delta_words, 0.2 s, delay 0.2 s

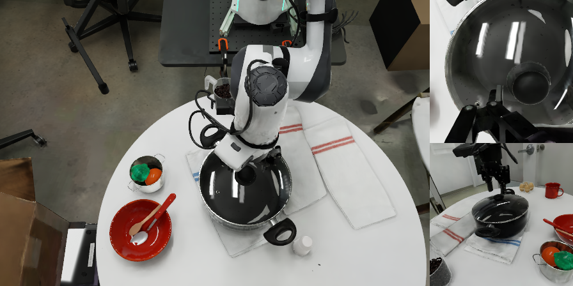R 78 774 319, 0 100 0, 100 0 2, 70. Camera 947, 0 89 45, 100 0 0

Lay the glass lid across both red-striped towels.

R right 1 down 28 near 6 tipaway 0 open 1
